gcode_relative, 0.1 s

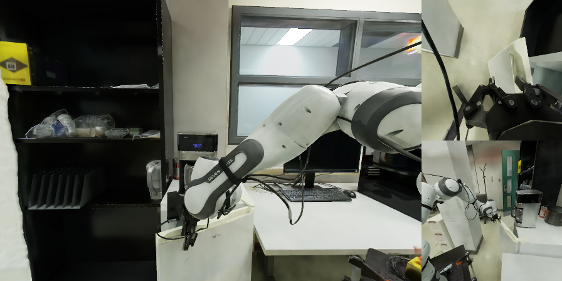R 643 344 -15, 24 15 -96, 89 -43 15, 61. Camera 150 648 443, 75 -65 -14, -66 -76 1

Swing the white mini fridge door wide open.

G91 G1 X-8.9 Y-0.2 Z0.1 A-0.4 B0.2 C1.2 S60.0
